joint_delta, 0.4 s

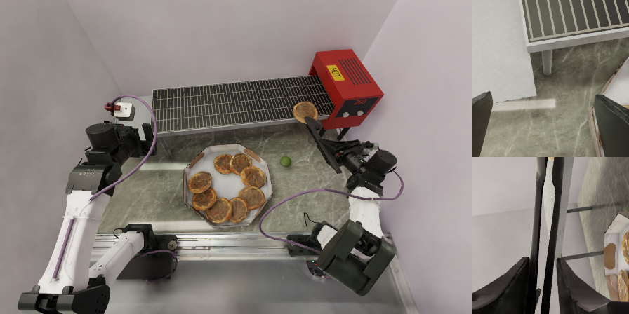R joints -36 59 29 13 -59 79, 301 -318 245, 90 40 -16, -16 -1 -99, 23. L joints -2 49 57 -34 1 0, 286 296 288, 90 -3 -43, -3 -100 0, 81. Camera -121 -3 856, 51 -1 -86, -1 -100 1

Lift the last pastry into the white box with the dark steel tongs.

R501490509476501503490 L500500500500500500499
